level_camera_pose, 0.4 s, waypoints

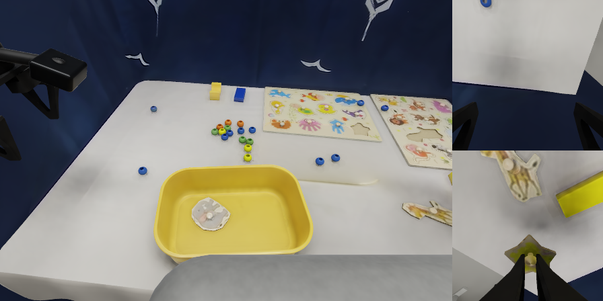R 451 301 172, 6 99 -11, 77 3 64, 10. L -279 210 243, 0 100 -4, 0 -4 -100, 90. Base. Camera 390, 0 72 70, 100 0 0
R613575293506599489577503564010 L430553311500600496500496400090 B500500500

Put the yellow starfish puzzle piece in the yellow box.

R600568295508599493564500577000 L430552311501600496500496400090 B500500501
